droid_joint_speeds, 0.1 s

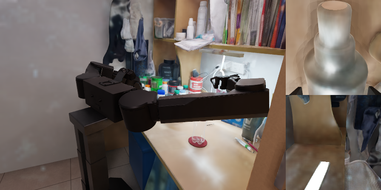R joints -104 49 110 -66 85 -48 6, 695 -208 290, 45 89 -4, -89 45 -2, 90. L joints 91 -59 -108 91 -112 -1 61, 619 383 28, 37 17 -91, 56 75 37, 60. Torso joints 160. Base. Camera -250 -631 540, 62 70 -34, 75 -66 0

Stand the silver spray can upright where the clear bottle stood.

[0.00, 0.00, 0.00, 0.00, 0.00, 0.00, 0.00, 0.09, 0.00, 0.00, 0.00, -0.04, 0.00, 0.11, 0.00, 0.80, 0.000, 0.000, 0.000, 0.00]
